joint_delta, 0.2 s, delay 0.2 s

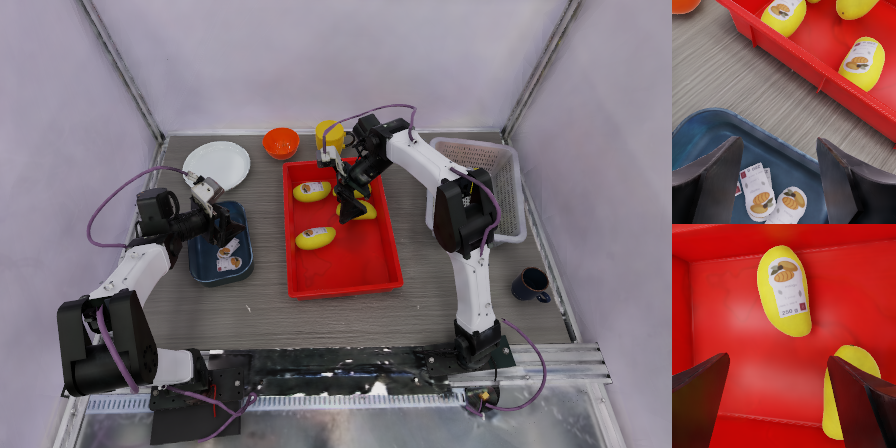R joints 20 124 109 -66 -47 -58, 368 -53 136, -16 72 -67, 97 -2 -26, 77. L joints 4 80 43 2 50 28, 354 212 151, 58 -73 -37, -78 -63 2, 58. Camera -162 21 923, 52 -6 -85, -11 -99 0

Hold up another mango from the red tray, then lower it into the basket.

R552601552515417371501 L500500500500500500501
